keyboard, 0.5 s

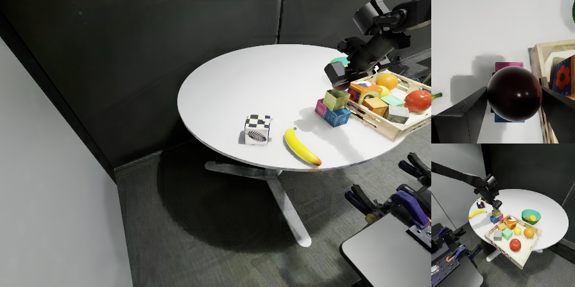R 379 378 625, -14 88 45, 95 0 30, 49. Camera 527, -7 70 71, 99 10 0

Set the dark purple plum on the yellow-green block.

> f13 w1 x35
